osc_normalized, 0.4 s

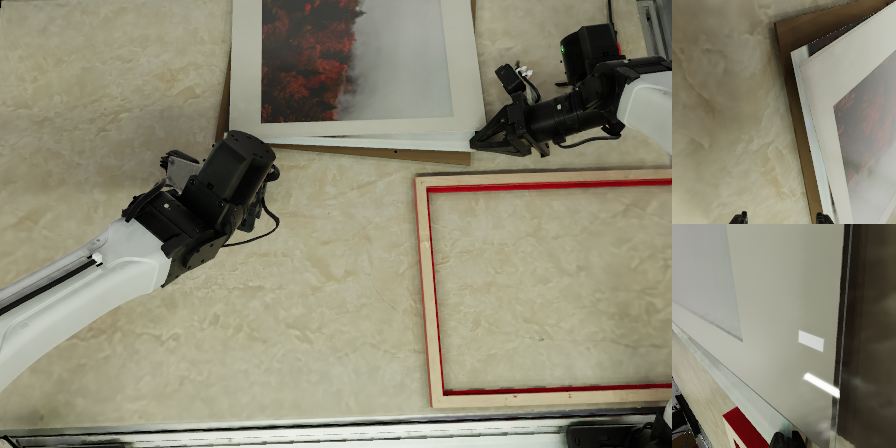R 451 -222 26, -1 77 -64, -7 -64 -77, 4. L 400 120 70, 61 -13 -78, 73 -28 62, 33. Camera 141 9 758, 25 -1 -97, -4 -100 0

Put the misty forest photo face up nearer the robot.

[0.008, -0.001, 0.077, 0.151, 0.087, -0.027, 1.00, -0.015, -0.265, 0.019, -0.111, -0.238, -0.033, 0.27]
